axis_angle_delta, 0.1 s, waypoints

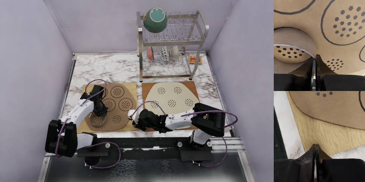R 118 51 31, 19 75 -63, 97 -25 0, 0. L 195 252 49, 22 3 -98, 59 -80 11, 5. Camera -165 40 972, 50 0 -87, -1 -100 0

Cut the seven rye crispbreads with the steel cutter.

right position: -0.6 -1.8 -2.4; rotation: -0.94 0.35 -0.05 5.1
left position: -1.4 1.0 -1.8; rotation: 0.01 0.31 0.95 20.7; gripper: 0.0
